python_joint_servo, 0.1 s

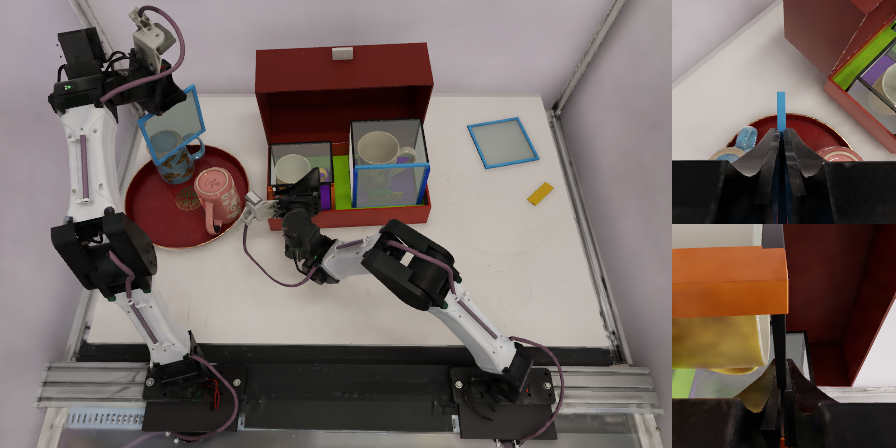R joints 58 139 83 59 54 -91, 427 78 134, 100 7 4, -4 -2 100, 2. L joints 15 109 117 -45 45 32, 493 332 313, 70 -54 -47, -64 -77 -7, 6. Camera -174 9 981, 49 2 -87, 1 -100 -1
right.servo_j([1.012, 2.423, 1.446, 1.033, 0.948, -1.597])
right.gripper.move(0.002)
left.servo_j([0.265, 1.903, 2.050, -0.788, 0.777, 0.565])
left.gripper.move(0.006)

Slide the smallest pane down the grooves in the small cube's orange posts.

right.servo_j([1.013, 2.426, 1.448, 1.016, 0.951, -1.594])
right.gripper.move(0.000)
left.gripper.move(0.000)
